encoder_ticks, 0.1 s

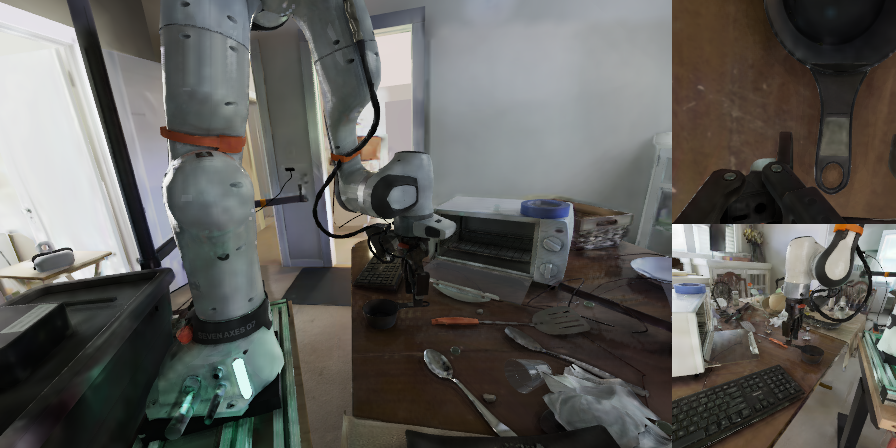R joints 14 10 0 -155 -2 166 26, 388 103 59, -1 0 -100, 17 99 0, 58. Camera 101 -444 431, 19 94 -27, 97 -22 -9
2212,2165,2047,284,2025,3939,2341,58

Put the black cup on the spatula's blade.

2215,2216,2040,297,2017,3979,2347,58
